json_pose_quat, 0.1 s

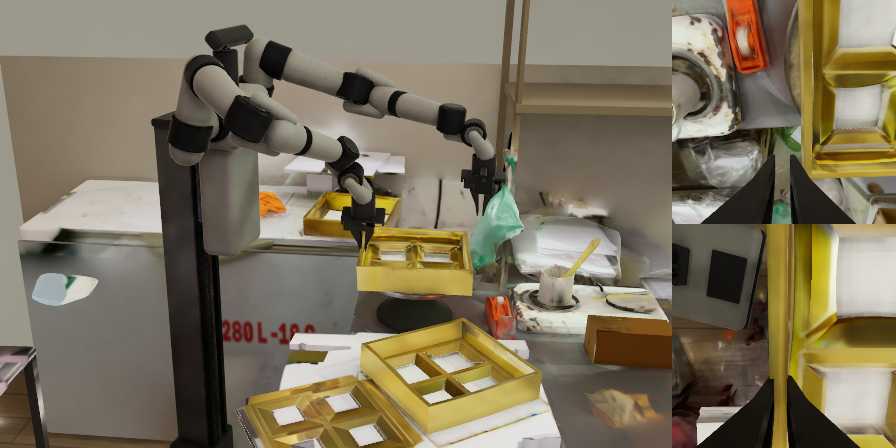R 346 -11 181, -6 18 -98, 97 26 -1, 7. L 604 94 270, -1 0 -100, -98 -19 1, 9. Camera 904 -1637 865, -34 88 -34, 93 36 0
{"right": {"position": [0.346, -0.011, 0.181], "rotation": [0.076, -0.606, -0.790, -0.053], "gripper": 0.007}, "left": {"position": [0.604, 0.094, 0.270], "rotation": [0.005, 0.771, -0.636, -0.002], "gripper": 0.009}}

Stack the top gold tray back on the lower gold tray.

{"right": {"position": [0.350, -0.016, 0.197], "rotation": [0.074, -0.614, -0.784, -0.054], "gripper": 0.000}, "left": {"position": [0.603, 0.094, 0.270]}}
